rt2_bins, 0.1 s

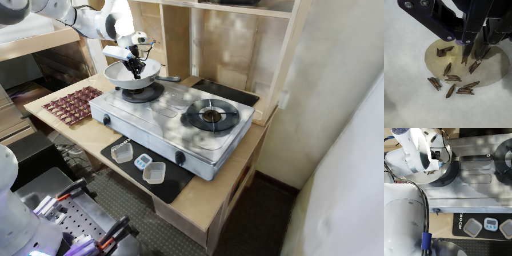R 675 287 182, 9 3 -100, 11 -99 -2, 13. Camera 101 -466 624, 61 44 -65, 58 -81 -1

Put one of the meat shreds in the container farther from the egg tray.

0 126 130 128 131 132 142 219
